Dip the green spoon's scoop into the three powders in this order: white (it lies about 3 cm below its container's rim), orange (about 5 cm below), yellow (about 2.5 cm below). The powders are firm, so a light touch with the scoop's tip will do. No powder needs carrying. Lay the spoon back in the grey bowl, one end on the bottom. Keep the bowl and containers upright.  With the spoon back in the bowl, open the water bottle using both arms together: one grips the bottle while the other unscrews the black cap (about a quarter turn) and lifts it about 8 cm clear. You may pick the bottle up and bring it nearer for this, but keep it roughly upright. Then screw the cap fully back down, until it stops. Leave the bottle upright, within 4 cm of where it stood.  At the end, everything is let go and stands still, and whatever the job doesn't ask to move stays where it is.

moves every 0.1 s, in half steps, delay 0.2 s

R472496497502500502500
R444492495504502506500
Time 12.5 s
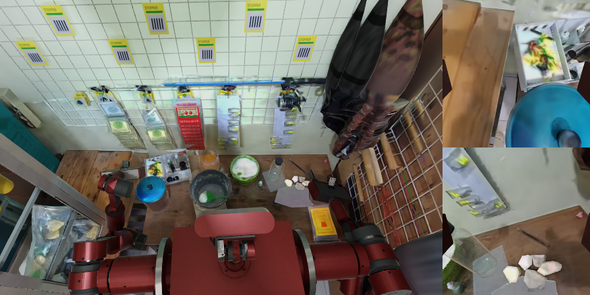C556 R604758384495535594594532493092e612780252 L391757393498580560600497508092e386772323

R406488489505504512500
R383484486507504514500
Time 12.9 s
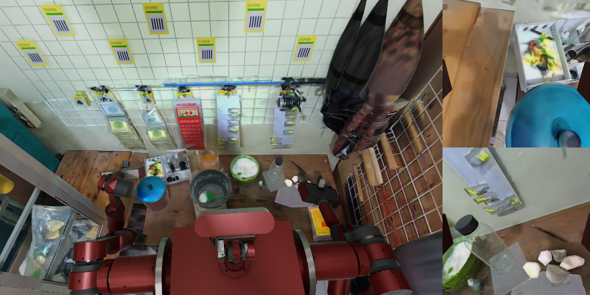C556 R586757382494531595592538493092e593778247 L391757393498580560600497508092e386772323

R369486485498488508500
R367490485492478504500
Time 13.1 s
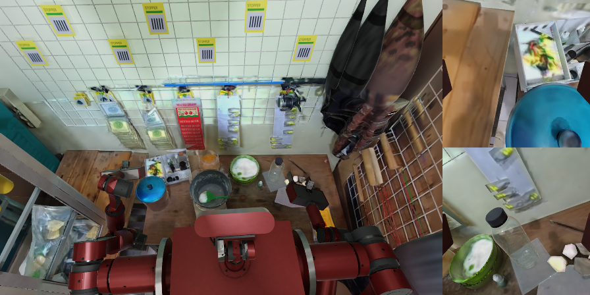C556 R572755380492530595591542494092e581775244 L391757393498580560600497508092e386772323

R369494485484464497500
R368494487480452495500
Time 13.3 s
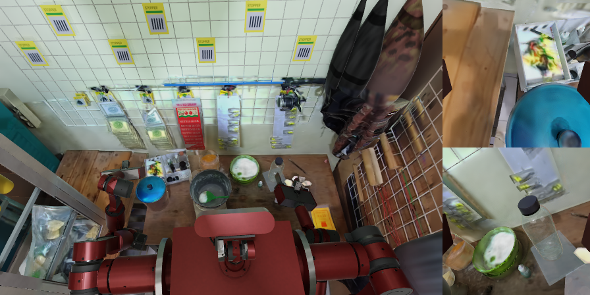C556 R558754378484533593590543500092e573774245 L391757393498580560600497508092e386772323

R384498490478446491500
R396498491479446489500
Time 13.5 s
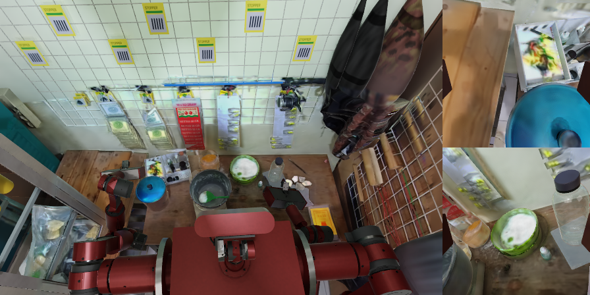C556 R545755376470542586591540513092e569776254 L391757393498580560600497508092e386772323

R406498491481446485500e452502658
R408498491483444483500
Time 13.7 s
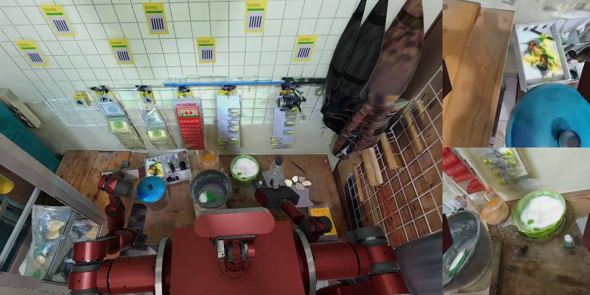C556 R533755374455550574588538528092e565778269 L391757393498580560600497508092e386772323

R416500492485446479460
R422502490489446475460
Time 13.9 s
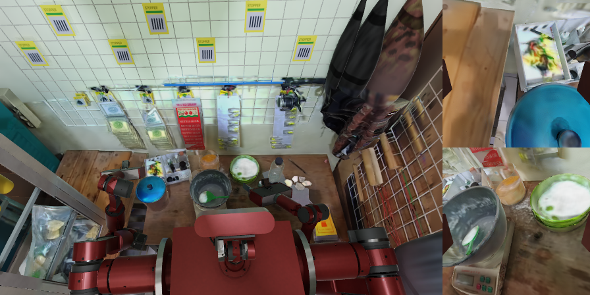C556 R524756372445559559583534544092e561778285 L391757393498580560600497508092e386772323

R430506488495446472460
R437508487502446470470
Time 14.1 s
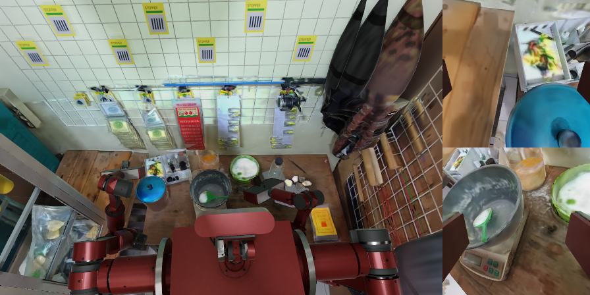C556 R516757371440567544576529558056e559776298 L391757393498580560600497508092e386772323

R447512485506450466488
R455512486510452466500
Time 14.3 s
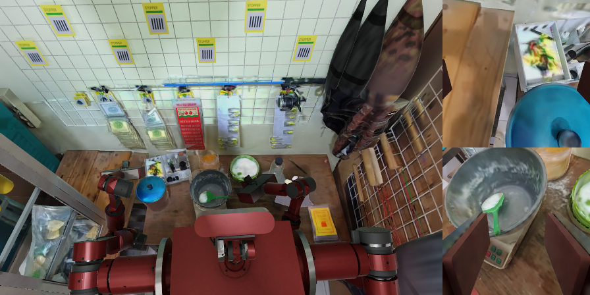C556 R509759369440573532565521573030e558773308 L391757393498580560600497508092e386772323

R462510490510458470500
R466508492509464476500
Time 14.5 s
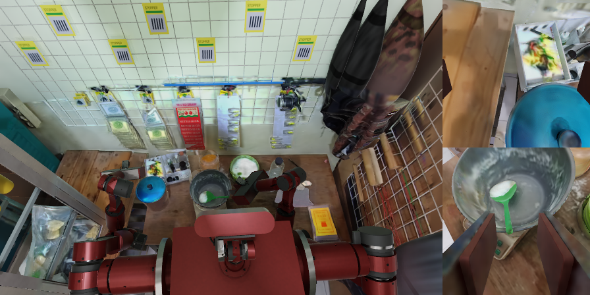C556 R504760367445580523552511585028e558771316 L391757393498580560600497508092e386772323

R474506495507474482500
R482504497505482486500
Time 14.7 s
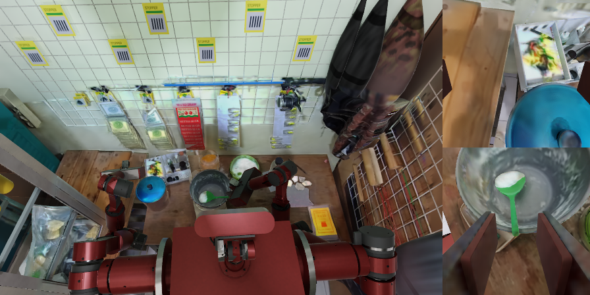C556 R501762366449584519540504591027e558769321 L391757393498580560600497508092e386772323

R490500499502490494500
R494496502
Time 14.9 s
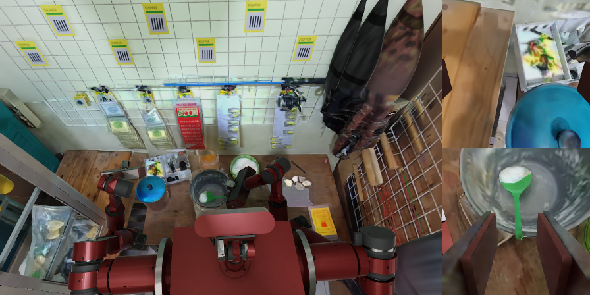C556 R499763365453587517534500594027e557767323 L391757393498580560600497508092e386772323

R496496502
R498498502
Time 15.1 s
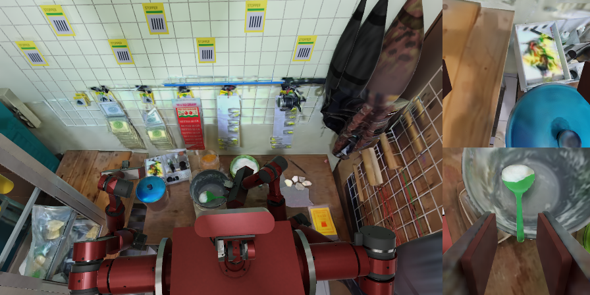C556 R499762365453587516532500595027e557767324 L391757393498580560600497508092e386772323

R498498504
R498496504
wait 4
R492520506
R483538511
R479548511
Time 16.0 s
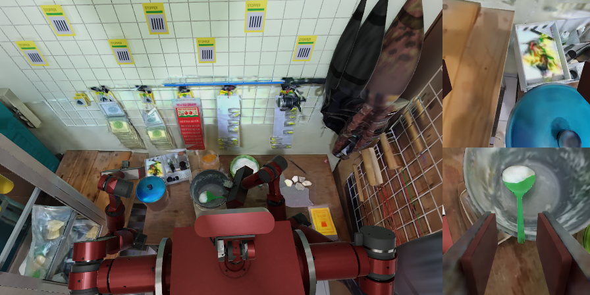C556 R498763365452586516532500595027e557767323 L391757393498580560600497508092e386772323

R477552513
R478550509
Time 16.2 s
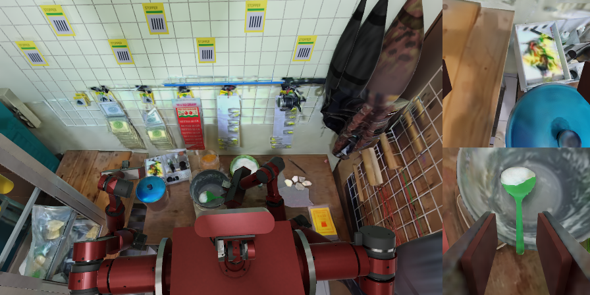C556 R495768367452586516532500595027e558769321 L391757393498580560600497508092e386772323

R480546507
R480544507
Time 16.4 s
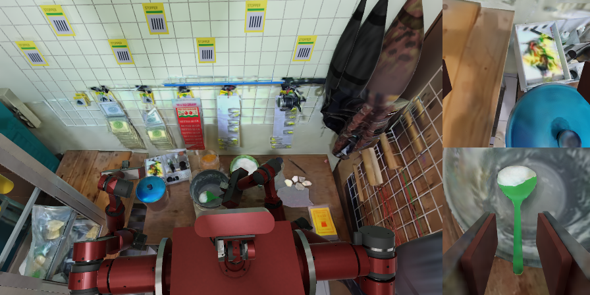C556 R493773368452586516532500595027e559771319 L391757393498580560600497508092e386772323

R480544507
R482538505
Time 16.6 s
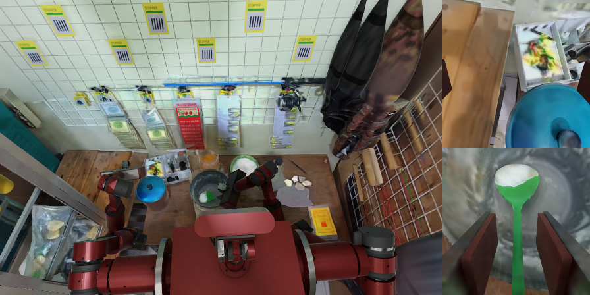C556 R491778369452586516532500595027e560772317 L391757393498580560600497508092e386772323

R486534505
R492518504500498500473
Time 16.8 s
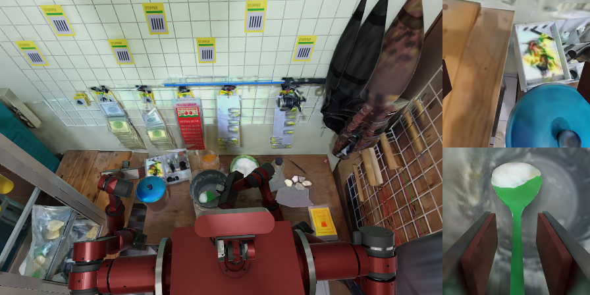C556 R489782369452586516532500595027e561773315 L391757393498580560600497508092e386772323

R498506500500498498473
R500500500500500498490
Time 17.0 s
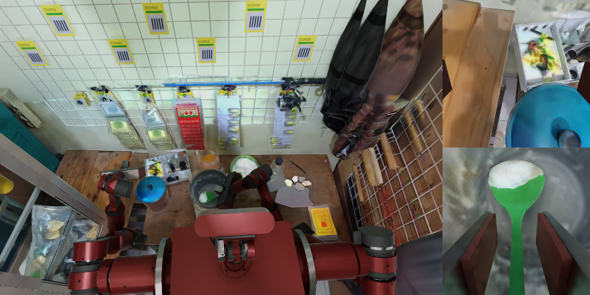C556 R488784370452587515532501595011e561773315 L391757393498580560600497508092e386772323

R500500500500500500490
R500500500500500500490
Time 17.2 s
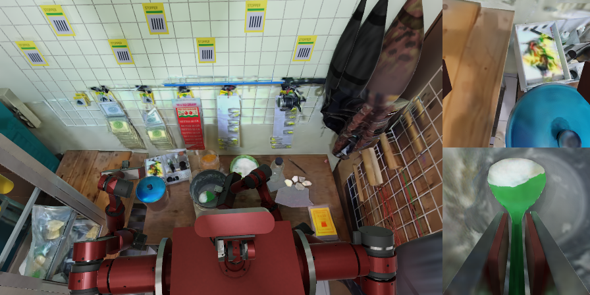C556 R488784370453587516531500595011e561773315 L391757393498580560600497508092e386772323

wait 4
R501472510
R501444520
R500414532
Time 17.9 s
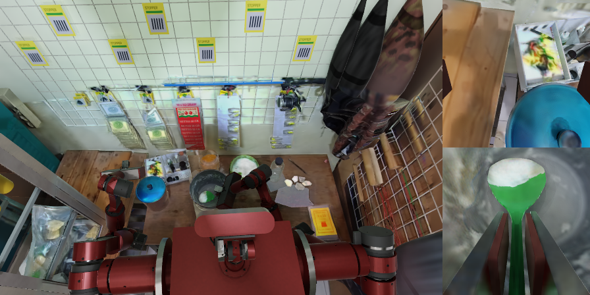C556 R488783370453587515531500595011e560772317 L391757393498580560600497508092e386772323

R502396536
R526396543500516498490
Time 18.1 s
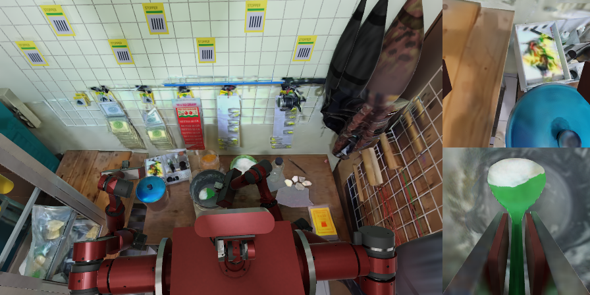C556 R488774373453587515531500595011e557768323 L391757393498580560600497508092e386772323

R550404549496530496490
R580440546492544494490
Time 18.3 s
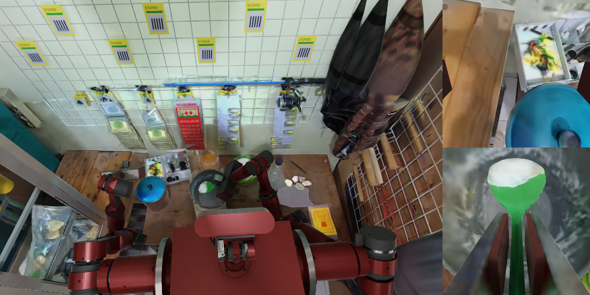C556 R491764378455588517536500593011e554762330 L391757393498580560600497508092e386772323

R600472543492556492490
R608508546491562488490
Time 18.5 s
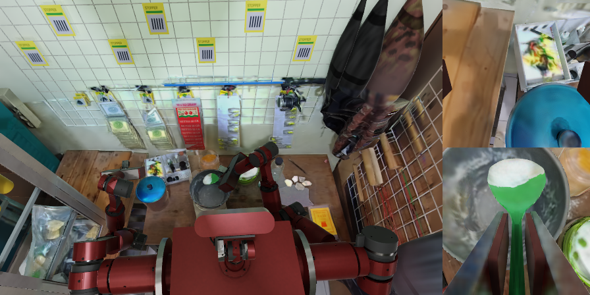C556 R498756383459589522550502587011e554758335 L391757393498580560600497508092e386772323

R610528552491562488490
R599554555491554490490
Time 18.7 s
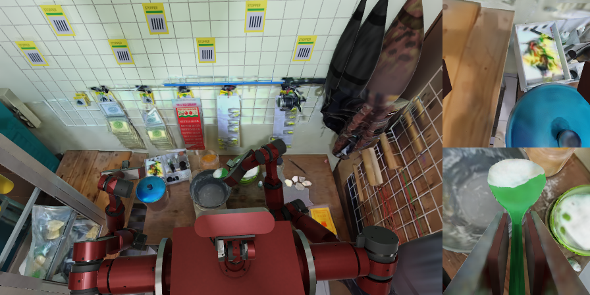C556 R509756387469591527569502573011e556757337 L391757393498580560600497508092e386772323

R589572557490550492490
R564584545490536492490
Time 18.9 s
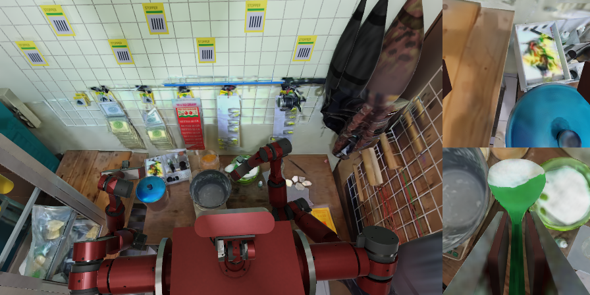C556 R520761393479593529582501557011e560759338 L391757393498580560600497508092e386772323

R542588532492522494490
R519580515494510496490
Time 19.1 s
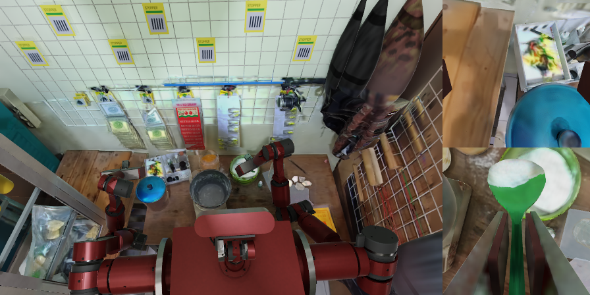C556 R528770399486595528590501543011e563762337 L391757393498580560600497508092e386772323

R506570504494502498490
R500546502
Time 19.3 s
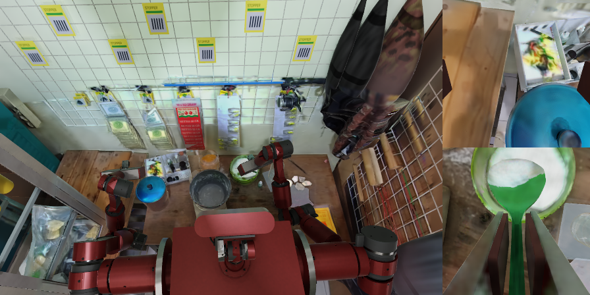C556 R530778401488596527592500540011e565765334 L391757393498580560600497508092e386772323

R500528500
R500514500
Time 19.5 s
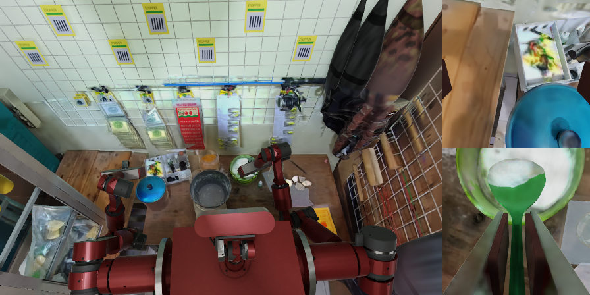C556 R530784400489596525592501539011e566766332 L391757393498580560600497508092e386772323

R500504500
hold
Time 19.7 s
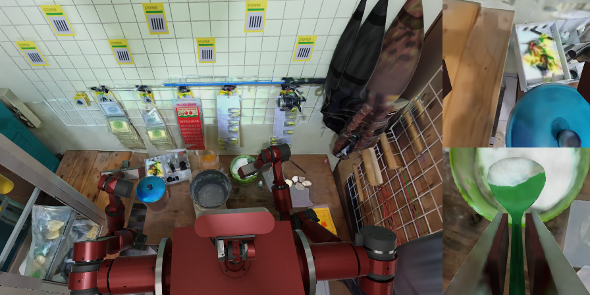C556 R530785401488596525592501540011e566767332 L391757393498580560600497508092e386772323

hold
R502470498502502500490
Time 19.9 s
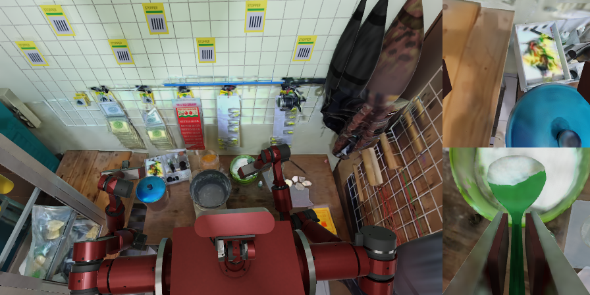C556 R530785401488596525592501540011e566767332 L391757393498580560600497508092e386772323

R502440496
R488410503504500500490
R472392509506498502490
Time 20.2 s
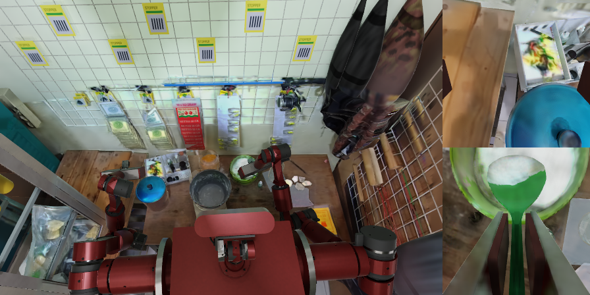C556 R530780400489596526592500539011e565765334 L391757393498580560600497508092e386772323

R427422522502496502490
R388460536496496500490
